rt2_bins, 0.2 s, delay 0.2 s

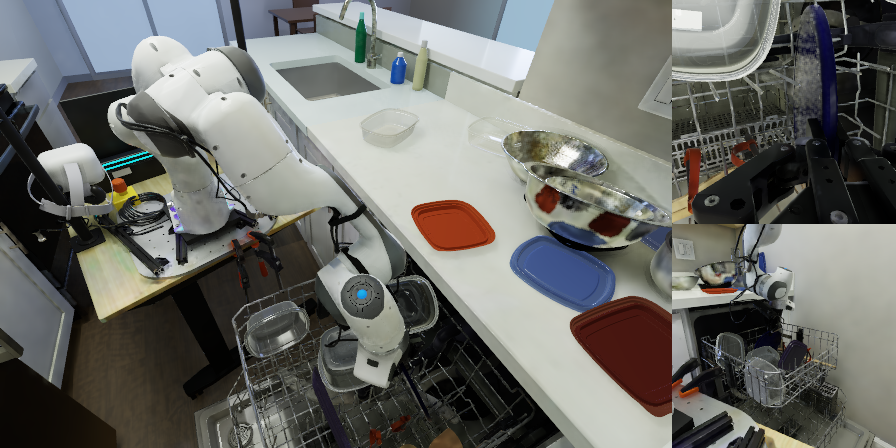R 675 146 -211, 12 32 -94, 32 88 34, 10. Camera 833 -186 517, -57 49 -66, 65 76 0

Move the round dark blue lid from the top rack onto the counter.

0 128 128 130 128 128 128 255
